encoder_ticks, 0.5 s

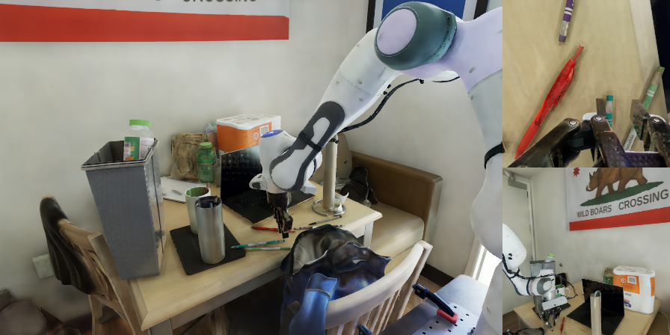R joints -19 37 21 -113 -33 143 -51, 591 3 42, -4 -10 -99, -96 27 1, 30. Camera -58 507 586, 80 -48 -36, -52 -85 -3
1831,2470,2282,759,1673,3674,1468,30

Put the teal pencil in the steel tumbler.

1836,2486,2277,772,1669,3683,1473,30
